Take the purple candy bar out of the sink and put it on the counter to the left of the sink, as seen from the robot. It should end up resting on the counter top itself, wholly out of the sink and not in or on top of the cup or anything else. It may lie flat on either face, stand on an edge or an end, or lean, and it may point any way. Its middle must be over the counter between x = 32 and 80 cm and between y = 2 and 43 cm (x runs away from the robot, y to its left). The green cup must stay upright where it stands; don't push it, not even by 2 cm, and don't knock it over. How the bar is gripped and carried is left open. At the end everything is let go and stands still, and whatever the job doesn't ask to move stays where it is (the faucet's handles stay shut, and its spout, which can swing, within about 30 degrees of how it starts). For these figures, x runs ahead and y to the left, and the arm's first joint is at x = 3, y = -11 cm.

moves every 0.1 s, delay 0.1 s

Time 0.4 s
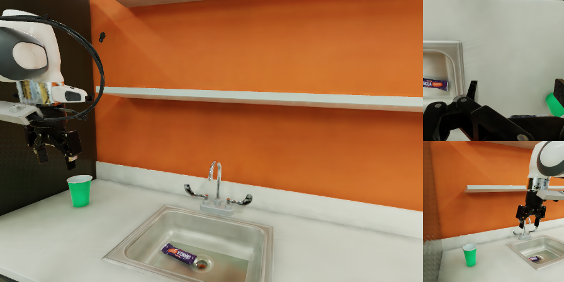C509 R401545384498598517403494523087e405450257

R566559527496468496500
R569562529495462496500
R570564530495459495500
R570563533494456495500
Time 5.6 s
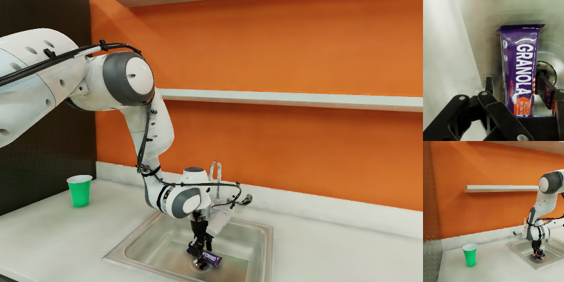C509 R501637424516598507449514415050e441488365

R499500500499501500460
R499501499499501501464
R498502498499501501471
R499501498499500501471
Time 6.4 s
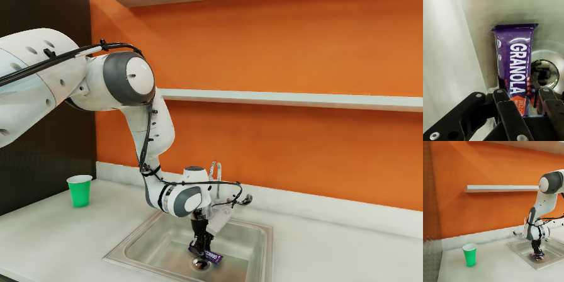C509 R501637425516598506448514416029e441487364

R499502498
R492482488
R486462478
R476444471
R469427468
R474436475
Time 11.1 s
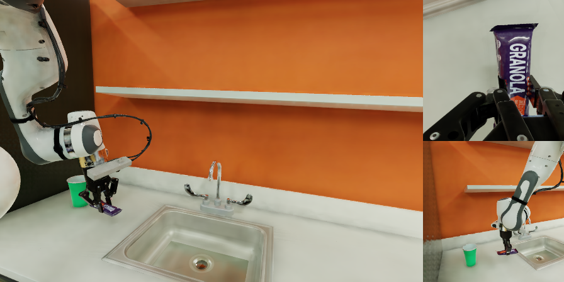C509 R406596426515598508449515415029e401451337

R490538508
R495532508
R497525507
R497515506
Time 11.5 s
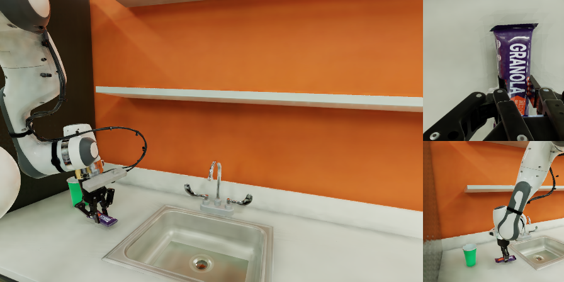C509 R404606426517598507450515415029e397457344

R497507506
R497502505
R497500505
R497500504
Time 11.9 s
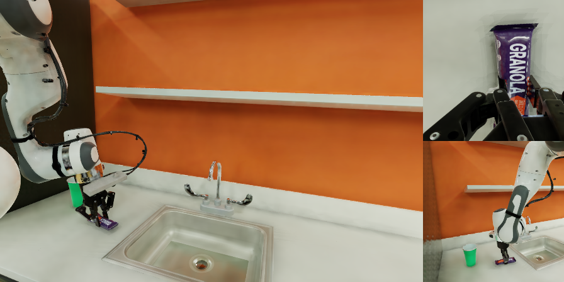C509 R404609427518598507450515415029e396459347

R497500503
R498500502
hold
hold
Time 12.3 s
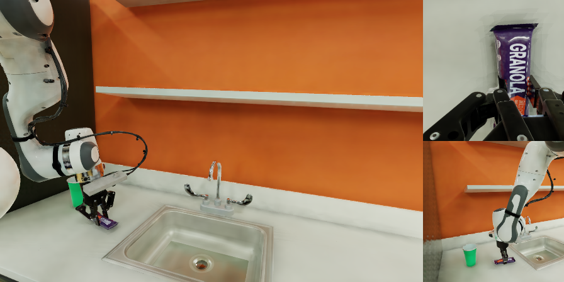C509 R403609428516598507448515416029e396459347

hold
hold
R500500499499499499540
R501499499499499499540
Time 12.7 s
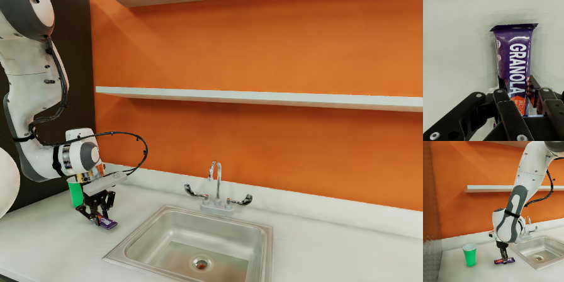C509 R403609428516598507447514416029e396459347

R500496499499499499540
R500494499500499499540
R500471499500499500540
R500448498500499500533
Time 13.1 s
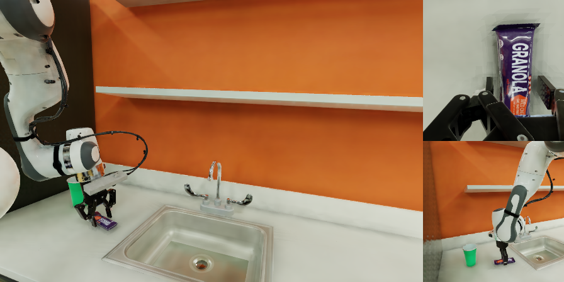C509 R403609428516598506448514416059e397458346

R500426497500499500523
R501413495501499500514
R502433493501499499505
R503459490
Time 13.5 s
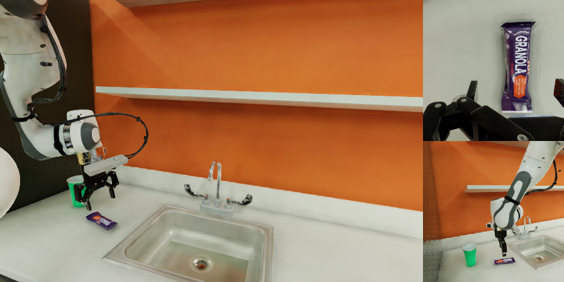C509 R402591431515599506448513416087e400452338

R503484489
R503499489
R503502490
R502501492
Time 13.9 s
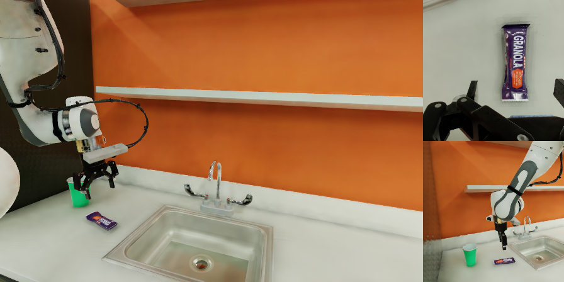C509 R403584430515599506448513416087e403448332

R501499495
R500498497
R500497499
R500497500
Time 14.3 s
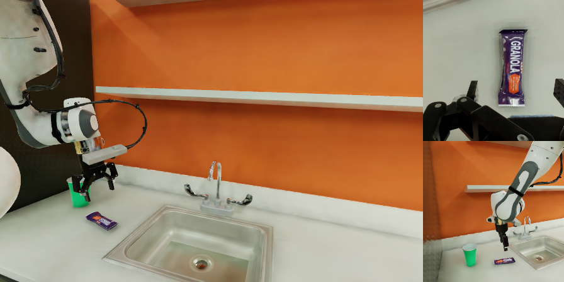C509 R403585428517598505450513415087e402448332

R500498501
hold
hold
hold
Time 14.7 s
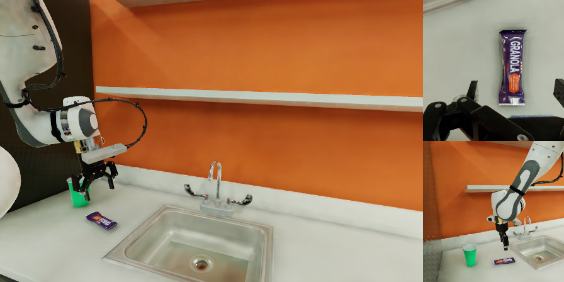C509 R403584428517598506449514415087e403448331

hold
hold
hold
hold
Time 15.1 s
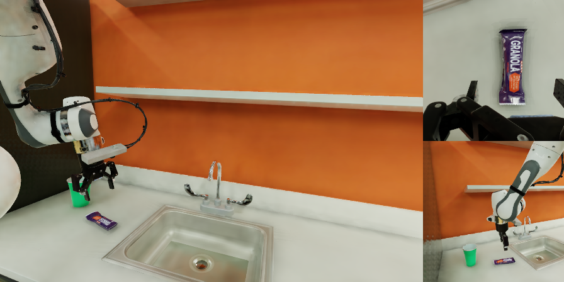C509 R403584428517598507448514415087e403448331

hold
hold
hold
hold
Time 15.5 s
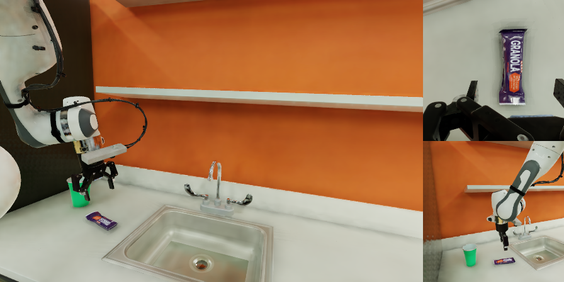C509 R403584428517598507448514415087e403448331

hold
hold
hold
hold
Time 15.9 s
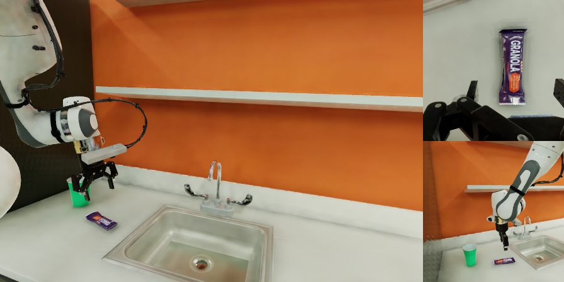C509 R403584428517598507448514415087e403448331

done
